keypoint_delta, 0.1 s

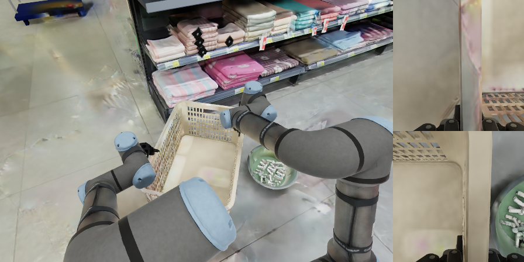R 233 842 722, -1 100 1, 97 1 -24, 18. L -245 847 447, 0 100 4, 97 0 -24, 19. Camera 1107, -1 75 66, 100 1 0

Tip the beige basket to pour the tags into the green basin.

R500500500518499495482499504 L500500500482499505519499496
